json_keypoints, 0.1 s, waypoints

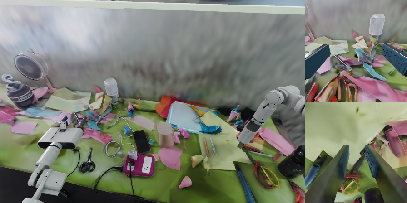R 481 -473 56, -1 -1 -100, 63 -77 0, 27. L 579 412 146, 99 0 -13, 0 -100 -1, 94. Base. Camera 56 -1 730, 75 0 -66, 0 -100 0
{"right": {"points": [482.3, -472.8, 175.6, 466.0, -455.3, 55.7, 495.8, -491.6, 55.5]}, "left": {"points": [460.2, 412.0, 161.1, 579.0, 354.8, 145.0, 579.4, 468.8, 146.2]}, "base": [0.0, 0.0, 0.000]}

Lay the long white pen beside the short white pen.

{"right": {"points": [474.5, -510.0, 175.8, 455.0, -496.1, 56.0, 491.2, -525.3, 55.7]}, "left": {"points": [461.2, 412.1, 161.0, 580.1, 354.9, 146.0, 580.3, 468.9, 145.8]}}
